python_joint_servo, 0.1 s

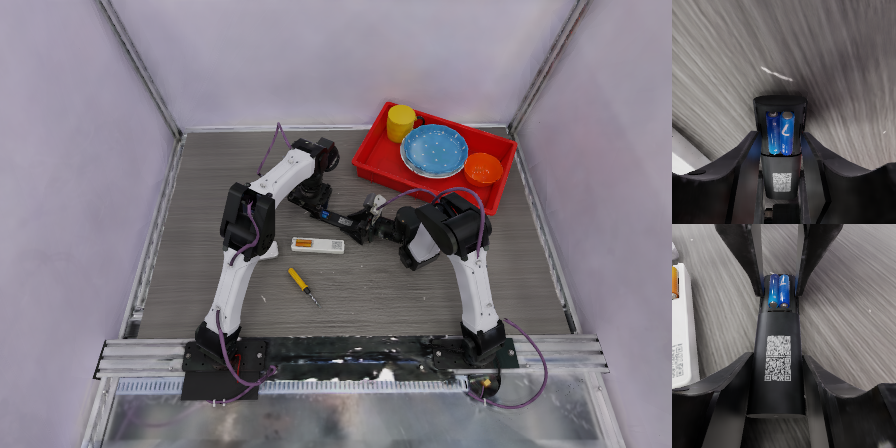R joints 26 131 43 82 -39 -4, 368 -5 16, 41 91 -8, 91 -41 0, 40. L joints -28 137 119 -72 -8 -94, 405 79 27, 6 14 -99, 91 -41 0, 32. Camera -166 16 953, 49 1 -87, -1 -100 -2
right.servo_j([0.447, 2.290, 0.751, 1.435, -0.689, -0.069])
right.gripper.move(0.040)
left.servo_j([-0.487, 2.394, 2.075, -1.260, -0.146, -1.638])
left.gripper.move(0.032)

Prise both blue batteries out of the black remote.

right.servo_j([0.449, 2.306, 0.741, 1.343, -0.682, -0.068])
right.gripper.move(0.025)
left.servo_j([-0.487, 2.399, 2.095, -1.282, -0.143, -1.637])
